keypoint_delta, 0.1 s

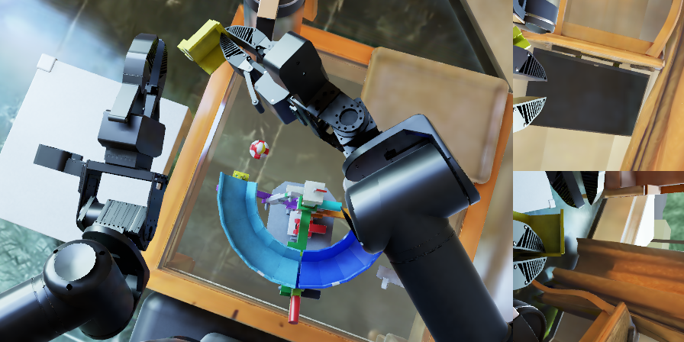R -32 706 313, -64 40 66, 67 -12 73, 4. L -137 691 299, 18 -12 98, -22 -97 -8, 18. Camera 1086, 0 98 19, 100 0 0

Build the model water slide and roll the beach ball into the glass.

R500503496505511496498512490 L501501500498495499500504500
